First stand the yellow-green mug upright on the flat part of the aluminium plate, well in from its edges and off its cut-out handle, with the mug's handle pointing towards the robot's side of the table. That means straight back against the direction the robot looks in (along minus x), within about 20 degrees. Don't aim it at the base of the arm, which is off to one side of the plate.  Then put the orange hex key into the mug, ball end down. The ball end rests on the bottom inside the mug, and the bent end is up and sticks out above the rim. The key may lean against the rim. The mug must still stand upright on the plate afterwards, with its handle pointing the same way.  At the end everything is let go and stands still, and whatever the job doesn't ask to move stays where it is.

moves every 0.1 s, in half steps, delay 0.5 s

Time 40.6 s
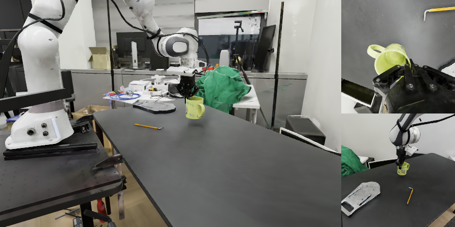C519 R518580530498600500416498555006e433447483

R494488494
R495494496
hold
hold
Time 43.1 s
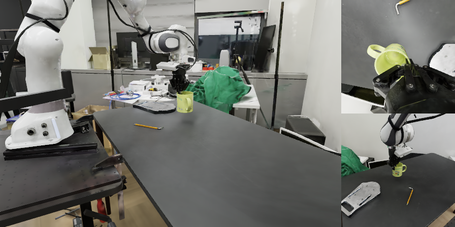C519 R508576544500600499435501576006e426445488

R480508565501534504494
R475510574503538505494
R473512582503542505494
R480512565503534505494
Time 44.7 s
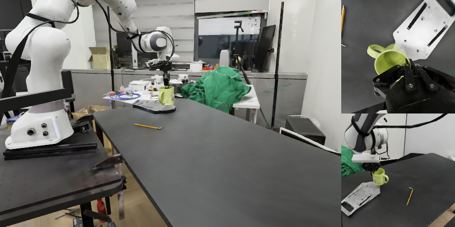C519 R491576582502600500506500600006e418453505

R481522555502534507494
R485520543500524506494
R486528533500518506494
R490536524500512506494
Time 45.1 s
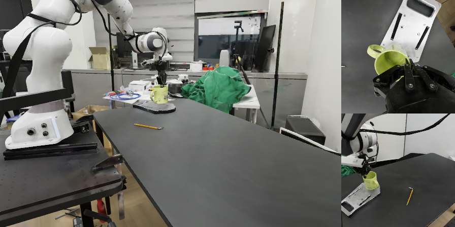C519 R484577594502600499530500596006e415458511

R492540519502510507494
R493538515502508507494
R495536517502508507494
R494534519502508507494
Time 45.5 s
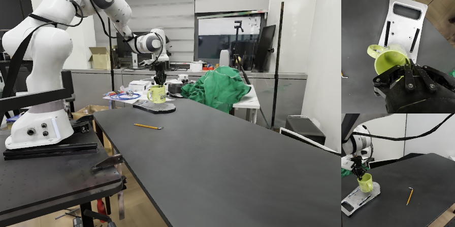C519 R482578600503600500543499590006e414462514

R496528520502506507494
R495528515502504507494
R496528513502502507494
R496524511504502507494
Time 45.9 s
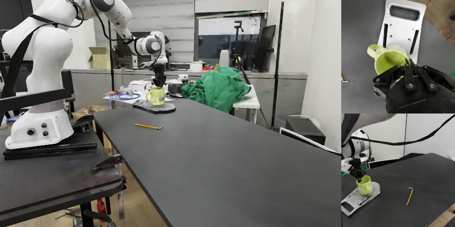C519 R481581601502600499547500588006e414465516

R496522511504502507494
R496518511505502506494
R496516511505502506494
R498516512505502506494
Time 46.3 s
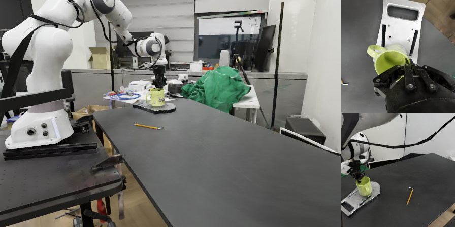C519 R481583602502600498548500588006e414467517

R498516512505502506494
R499514510
R501510509
R501506504
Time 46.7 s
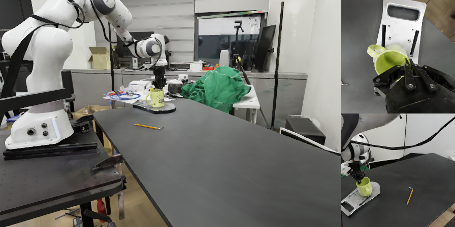C519 R481584602502600498548501588006e414467517

R499508502
R500508500
R501508498
R501508498
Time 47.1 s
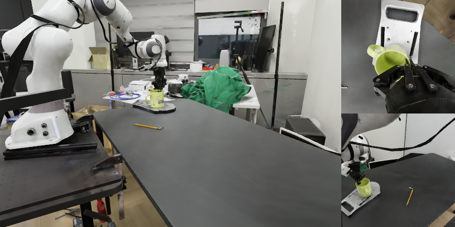C519 R480585603500600500550500587006e414468518

R501508498
R501508498
R499506498
R499506498
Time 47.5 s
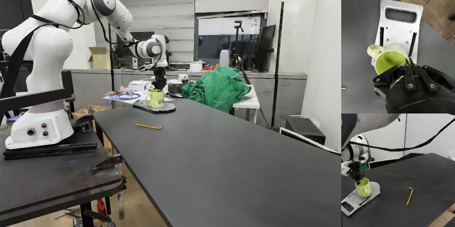C519 R480585604500600500549500587006e414469518

R499506498
R499506498500500500534
R499506498500500500534
R499504498500500500533
R499494502500500500523
R500454506502500501514
R500422506502500501505
R496388480
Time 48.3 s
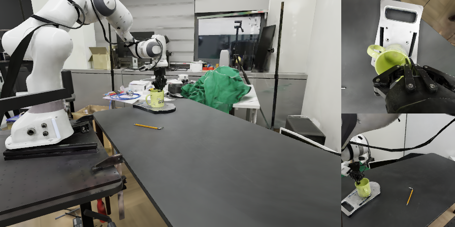C519 R480586604499600500549500587012e414469518

R488362450500500506500
R485386414500500508500
R478422382499498510500
R471460363498498512500
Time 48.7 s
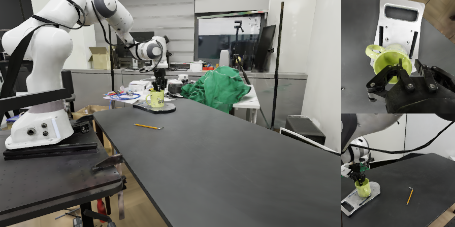C519 R481587604500600500549500587040e415469518

R467482381497498510500
R465494389501500509500
R464500393503500509500
R464502384505500510500
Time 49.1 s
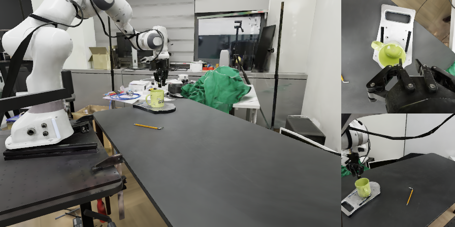C519 R483572603499600503549497587040e414462514

R468498400506500508500
R468500398506500508500
R464502399506498508500
R464508393507498511500
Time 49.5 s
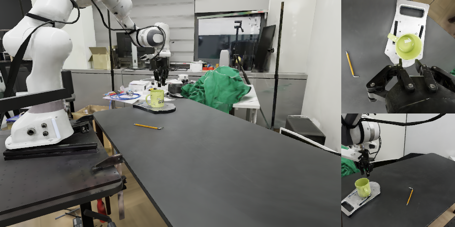C519 R483571589495600502549500587040e414453507

R465504410506498508500
R466506408506500508500
R464508405508500509500
R462512398508500509500
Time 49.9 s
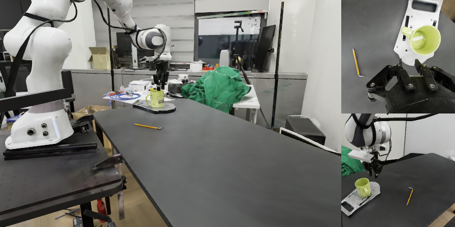C519 R482574576491600504549501587040e414448502

R466508414506498508500
R466508412506498508505
R464508412508498509505
R465512403508500509500
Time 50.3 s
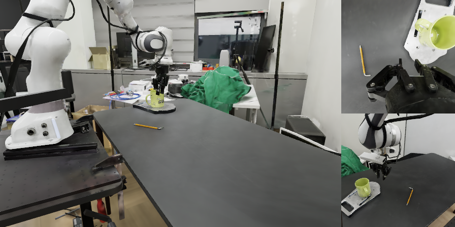C519 R481577564487599505548501588040e415444497

R467506417506500506500
R468508415506500506500
R466508414506500506500
R464512405508500509500
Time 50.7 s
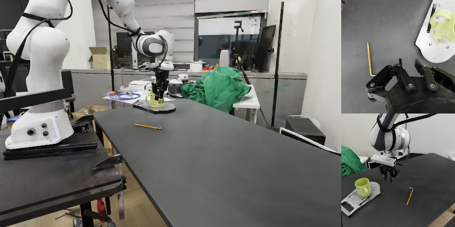C519 R480582552483598507547502588043e416442493

R468506421506500506500
R468508419506500506500
R468512419506498506500
R466516414506498506500
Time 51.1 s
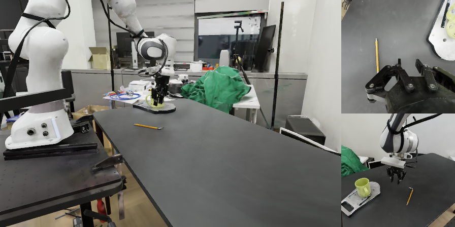C519 R479586540479597509547502588045e418441490

R468512425506500506500
R471516437505500506500
R473518450505500504500
R475522459
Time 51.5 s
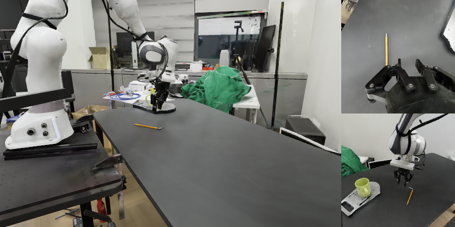C519 R478590529476596511547502588045e421441487

R476524463503500503500
R479522466
R480518471
R482514476501500502500
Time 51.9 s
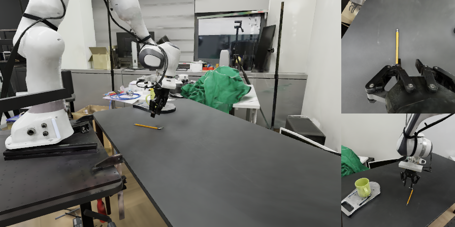C519 R477594518472595514547501588045e423441484

R482512478
R482510478
R484510478
R482508482
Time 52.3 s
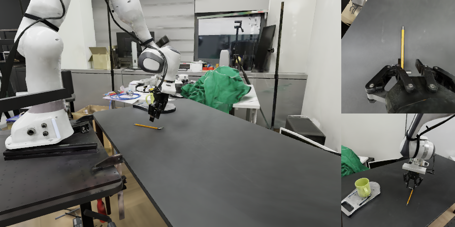C519 R476597514471594515547500588045e426442484

R483504486
R483500488
R484498491
R484496491
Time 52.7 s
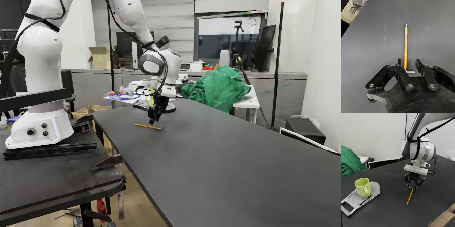C519 R475600511469594516546500589045e427443484

R485496493
R487494494
R492490498
R496488501
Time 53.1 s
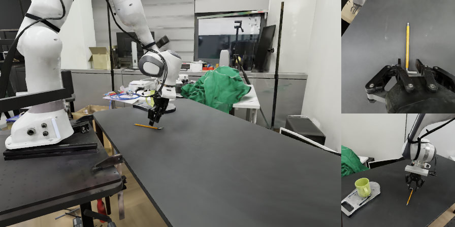C519 R475601510469594516546501589045e428444484

R499490502
R499492502
hold
hold
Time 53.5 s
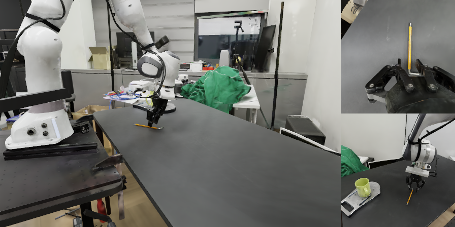C519 R474602509469594515546501589045e428444484

hold
hold
hold
hold
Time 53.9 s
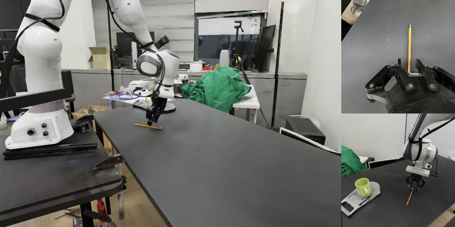C519 R473600509470594516547500588045e427443483

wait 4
R508508500499500502485
R514512502499502502485
R518516503499502502488
R522520505
R519524506499502502496
R517528507
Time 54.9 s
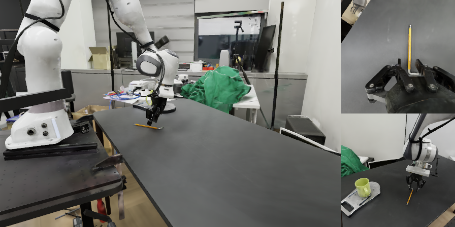C519 R473600509470594516547500588044e427442483

R512528508
R512526508
R512520508
R512516508
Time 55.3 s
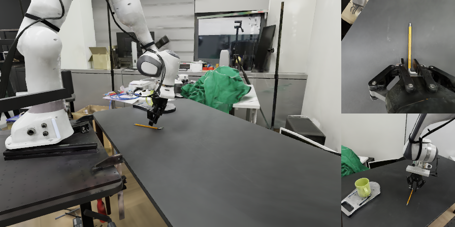C519 R474601509470594516547500588030e428443483

R513512506
R513510506
R513510506
R511510505
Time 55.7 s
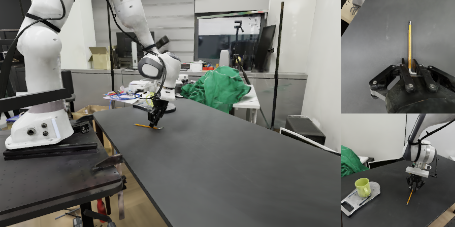C519 R475603509469594516548501588026e429445484

R509510505
R508508502
R504504501
hold
